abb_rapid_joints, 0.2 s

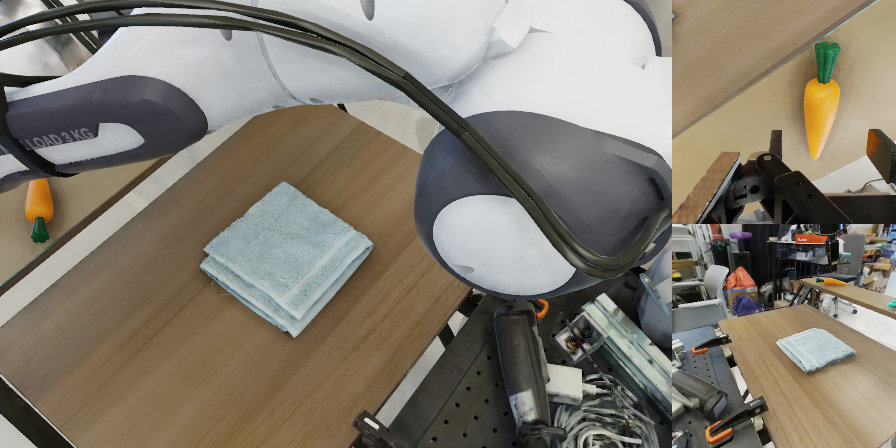R joints 15 54 5 -58 -14 121 55, 794 221 201, 20 -7 -98, 53 85 5, 65. Camera 211 359 780, 38 -44 -81, -76 -65 0
MoveAbsJ [14.8,53.7,4.9,-57.5,-14.2,120.6,55.1], vmax, fine, tool0;
g_MoveTo 64.7;

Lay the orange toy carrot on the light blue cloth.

MoveAbsJ [14.8,56.6,4.5,-58.3,-14.2,125.0,55.6], vmax, fine, tool0;
g_MoveTo 65.2;
